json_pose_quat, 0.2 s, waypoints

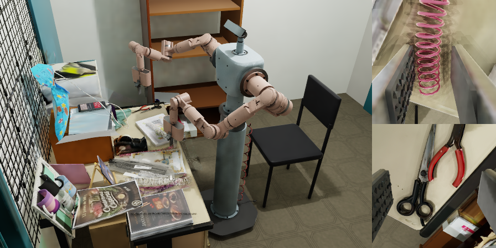R 447 -500 142, -1 0 -100, 50 -86 0, 59. L 384 -31 19, -1 -12 -99, 42 -90 11, 24. Camera 875 1533 1292, -28 -77 -56, -94 34 0
{"right": {"position": [0.447, -0.500, 0.142], "rotation": [0.001, -0.965, -0.261, 0.003], "gripper": 0.059}, "left": {"position": [0.384, -0.031, 0.019], "rotation": [0.060, 0.975, 0.213, -0.016], "gripper": 0.024}}

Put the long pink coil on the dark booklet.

{"right": {"gripper": 0.060}, "left": {"gripper": 0.017}}
